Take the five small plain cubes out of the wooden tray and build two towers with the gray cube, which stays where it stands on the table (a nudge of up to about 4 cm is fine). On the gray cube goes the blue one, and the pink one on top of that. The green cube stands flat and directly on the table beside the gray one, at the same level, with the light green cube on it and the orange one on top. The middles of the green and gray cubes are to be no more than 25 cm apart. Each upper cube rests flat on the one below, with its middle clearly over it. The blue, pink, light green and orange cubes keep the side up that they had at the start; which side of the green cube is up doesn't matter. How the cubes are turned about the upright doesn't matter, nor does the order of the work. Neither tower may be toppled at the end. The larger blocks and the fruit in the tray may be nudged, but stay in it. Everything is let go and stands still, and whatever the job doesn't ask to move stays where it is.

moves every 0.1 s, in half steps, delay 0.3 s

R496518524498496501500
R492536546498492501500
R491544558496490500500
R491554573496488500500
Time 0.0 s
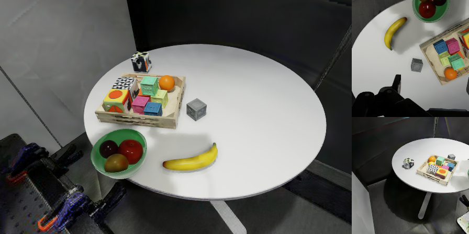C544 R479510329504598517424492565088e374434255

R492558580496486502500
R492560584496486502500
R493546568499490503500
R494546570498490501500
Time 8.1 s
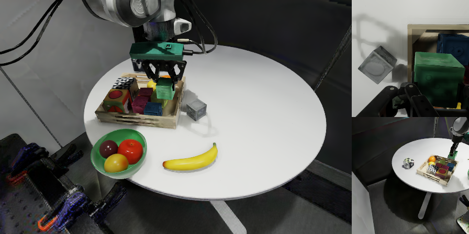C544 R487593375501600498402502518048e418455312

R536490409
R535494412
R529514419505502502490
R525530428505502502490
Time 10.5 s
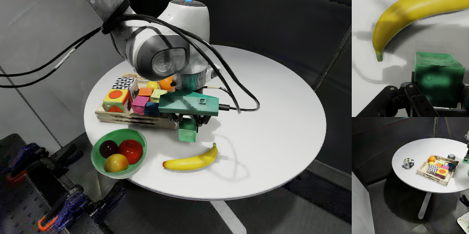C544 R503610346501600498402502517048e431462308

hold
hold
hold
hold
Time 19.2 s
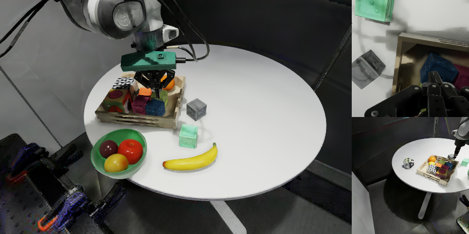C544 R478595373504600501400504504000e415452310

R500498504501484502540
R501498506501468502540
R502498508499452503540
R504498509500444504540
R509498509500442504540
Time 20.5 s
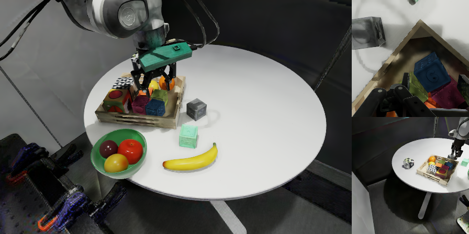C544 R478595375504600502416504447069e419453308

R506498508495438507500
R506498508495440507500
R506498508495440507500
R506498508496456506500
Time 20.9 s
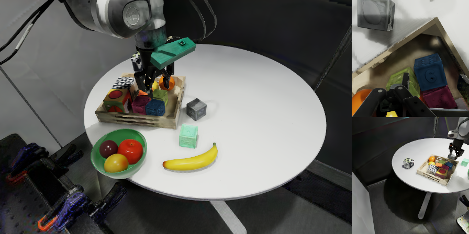C544 R479595376503600502435503424069e421454307

R504500505496472506500
R504500503498484505500
R503498501498490505500
R503498501498492505500
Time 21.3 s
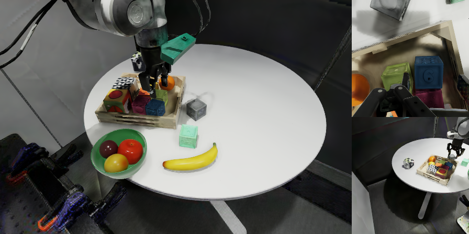C544 R479595377502600501453502412069e423454307

R503496501498494505500
R503498501498496505500
hold
hold
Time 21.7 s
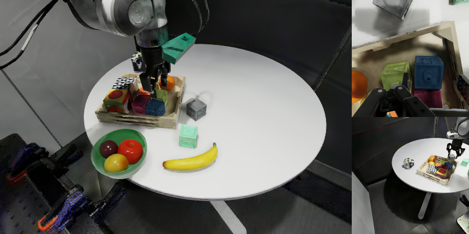C544 R479595377502600501455501411069e423455307

hold
hold
hold
hold
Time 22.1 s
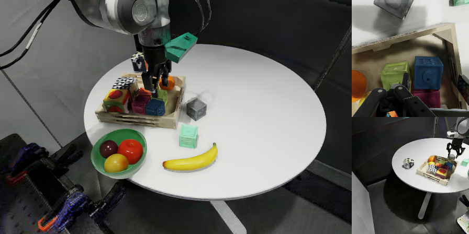C544 R480595377500600500457500410069e424455306

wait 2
R504526500500496500494
R512552501500492500494
R512574501500492500495
R515584504501494497500
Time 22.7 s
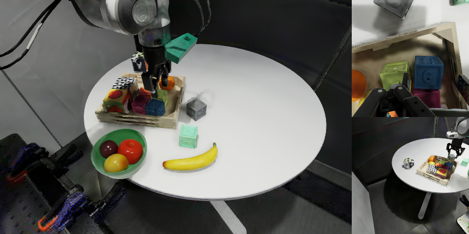C544 R479596378500600500457500410068e425456307

R518574505503496496500
R519564506504496494500
R519550506503496492500
R519540506503496492500
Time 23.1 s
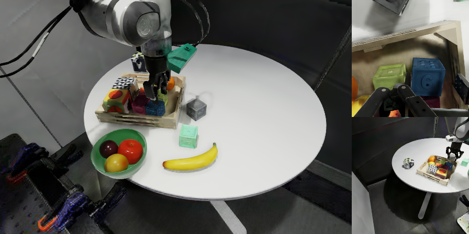C544 R478606377497600499459498409063e428461309

R515532504503498492500
R513528505501498493500
R512526503500498491500
R512524503502496490500
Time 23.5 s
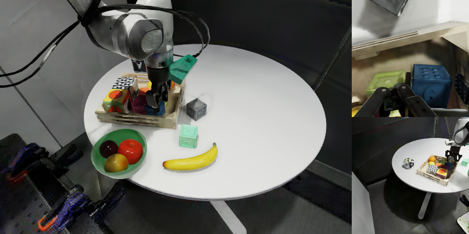C544 R479612377496600499459498409063e431465311

R508522503502498490500
R504520500502498490500
R504516500500498491500
R506510499500498491500
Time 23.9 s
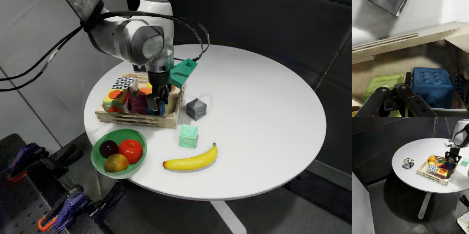C544 R479615377496600499459498409063e432467312

R507506501502498490500
R510504502502500490500
R509504500502500490500
R509504500501500493500
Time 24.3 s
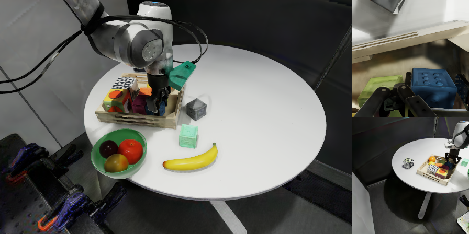C544 R478616377496600499460498408063e433468313

R504504498501500493500
hold
hold
hold
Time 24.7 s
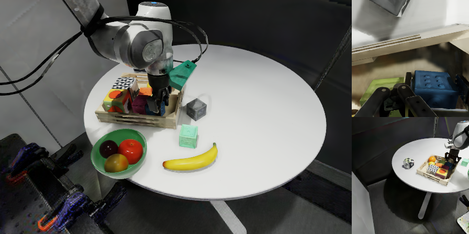C544 R479617377499600500461499408063e432468313

hold
R502496499
R502496499
R500496500
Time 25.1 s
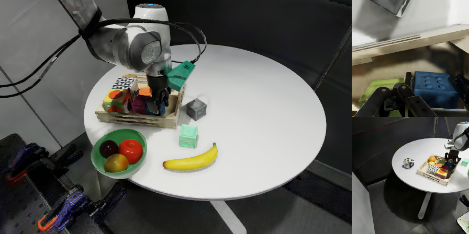C544 R479617377500600500460500408063e432468314

R500496500
R500496500
R494496501
R487496502
R480496505
R475496508
R475494508
R475494508
R477494507
R478494506
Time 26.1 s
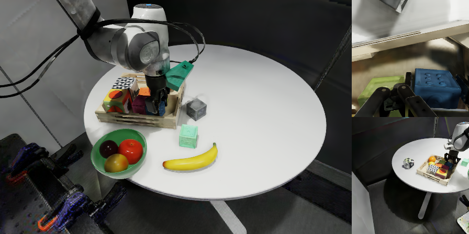C544 R477618378500600500460500408063e431468314

R480496505
R482496504
R487496502
R491496500
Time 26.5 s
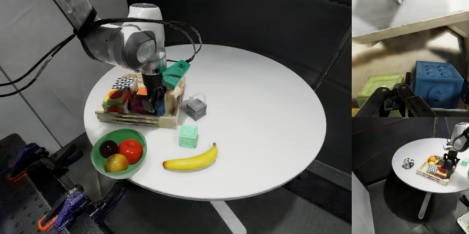C544 R475617379500600500460500408063e430467315

R495494498
R495494498
R495494498
R496496500
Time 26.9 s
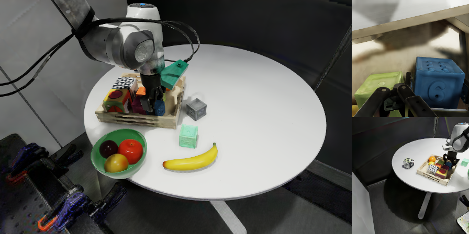C544 R474618380500600500460500408063e430467315

hold
hold
hold
hold
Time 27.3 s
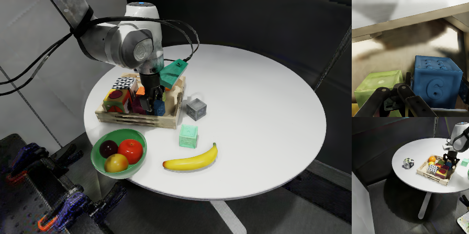C544 R473617380500600500460500408063e429467315

hold
R500502500500500500460
R500502500500500500460
R500502500500500500460
R500502500500500500460
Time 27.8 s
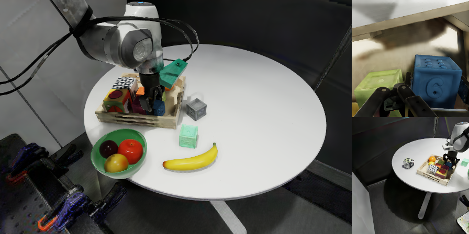C544 R473617380500600500460500408060e429466315

R498474496500500500460
R494444492500500500460
R496404491501500502460
R496372491
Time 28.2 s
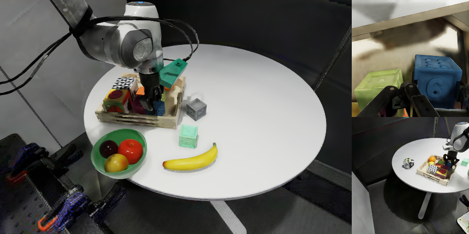C544 R473616380501600500460500408048e428464314

R529372490497516504490
R563384492496530506490
R582422491497536508490
R593458495499538507490
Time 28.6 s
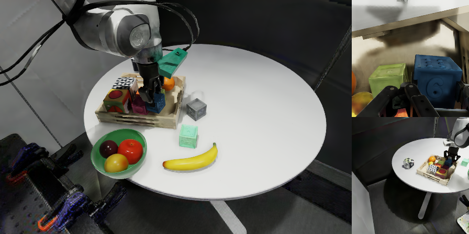C544 R475603380503600501459502409048e426460311

R590486498499536507490
R590504503500534509490
R588514508500534509490
R586516511500532509490
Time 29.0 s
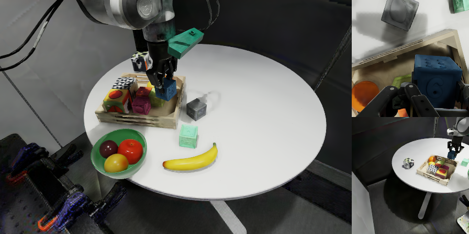C544 R488592378504600500444503417048e425456307

R566518512500524509490
R556520515501520511490
R547522515501518511490
R542522513500518509490
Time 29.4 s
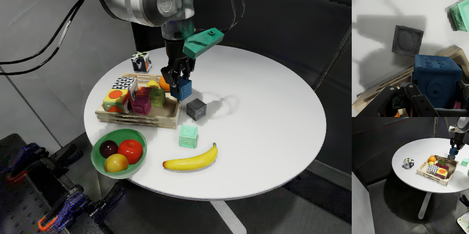C544 R500592377504600500432503427048e429460308

R539522512500516509490
R532520511502514508490
R528518511502512508490
R525516510502510508490
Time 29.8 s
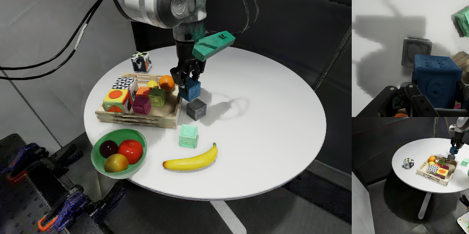C544 R506593378504600499427502432048e432464309

R524514508500510509490
R523514506500510509490
R520512508500510509490
R513512509502506508490
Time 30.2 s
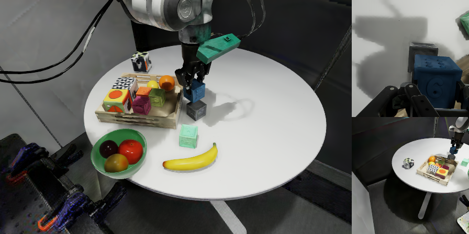C544 R510595378504600499423503436048e434466310

R508510507502504508490
R505510506502504508490
R504508507502504508490
R504508507502504508490
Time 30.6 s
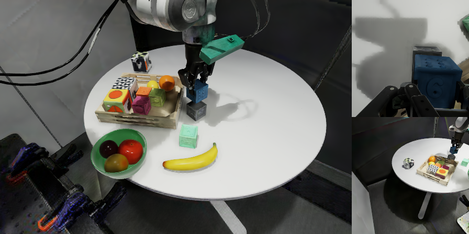C544 R511595378504600499422503437048e434468311

R505508506502502508490
R504506505
R504504503
hold
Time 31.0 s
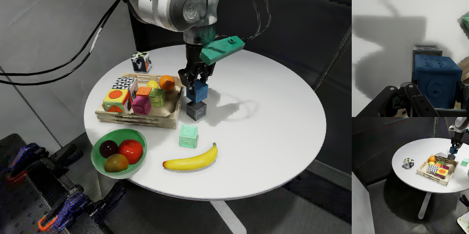C544 R511596379501600500420501439048e435469311

hold
hold
R496498500
R496498500
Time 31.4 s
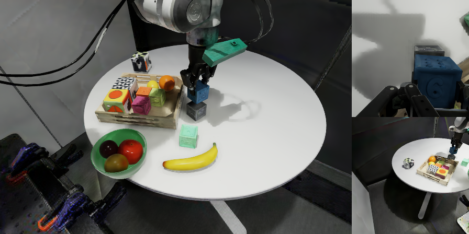C544 R512597379500600500421500439048e436470311

R497498499
R497498499
hold
R498498496
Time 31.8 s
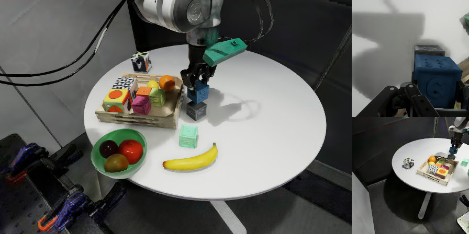C544 R512597379500600500421500439048e436470311

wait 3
R497498499
R502516504
R508536507
R508546507
R511554508
R514548511
R518540514
R518528514502500495523
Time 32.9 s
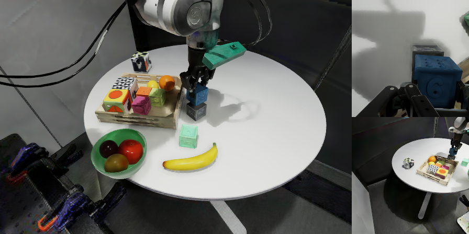C544 R511600378498600499421498439048e437472312

R518518514504500494523
R516510510504500494523
R513506509504500494516
R510468506504500494507
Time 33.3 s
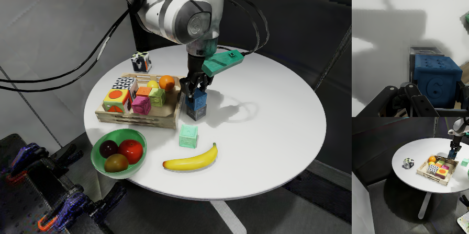C544 R511604378497600499421497439055e438474312

R509428505504500494500
R480410519502486495506
R447404528500474496506
R418432533499464498500
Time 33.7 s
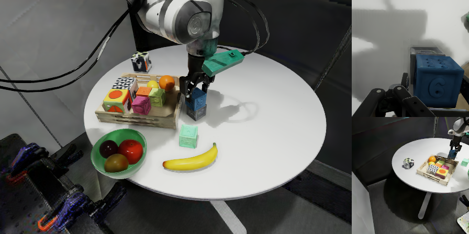C544 R512602379498600499421498439071e437473312

R404460531496458497500
R418484520496462495500
R422496518496462495500
R426500521496460493500
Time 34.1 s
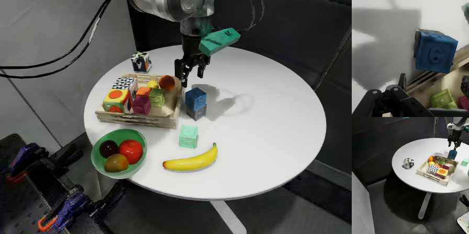C544 R504590386498600502431500428077e433466311

R438500519498464492500
R436502525498464492500
R439504525500464491500
R443506525500466491500
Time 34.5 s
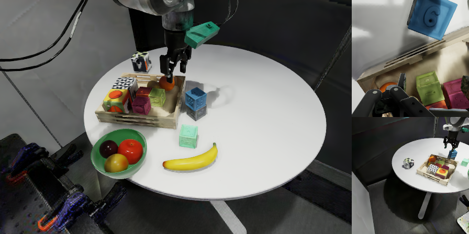C544 R491590391496600500446498416077e429463311

R462504518502474490500
R473510513502478490500
R482514509502480490500
R486516507502482490500
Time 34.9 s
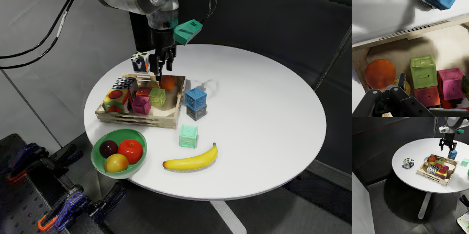C544 R481591395496600499460498408077e427462312

R487518509502482490500
R489516510502484490500
R492516511500486491500
R493518512500488491500
